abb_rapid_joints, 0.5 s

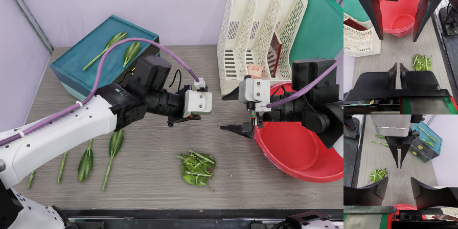R joints 12 68 57 -33 -57 -59, 268 -120 244, 21 90 -37, 94 -9 33, 72. L joints -41 95 72 -15 38 44, 285 -58 199, 6 -88 -48, -96 8 -27, 5. Camera -7 4 707, 50 2 -86, 1 -100 -2
T_ROB_R: MoveAbsJ [11.8,67.9,57.5,-32.9,-56.9,-59.2], vmax, fine, tool0;
T_ROB_R: g_MoveTo 72.1;
T_ROB_L: MoveAbsJ [-41.5,95.1,72.4,-14.9,37.8,43.5], vmax, fine, tool0;
T_ROB_L: g_MoveTo 5.5;

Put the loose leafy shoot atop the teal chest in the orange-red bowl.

T_ROB_R: g_MoveTo 72.2;
T_ROB_L: MoveAbsJ [-41.6,94.2,73.6,-15.5,37.5,43.7], vmax, fine, tool0;
T_ROB_L: g_MoveTo 4.3;
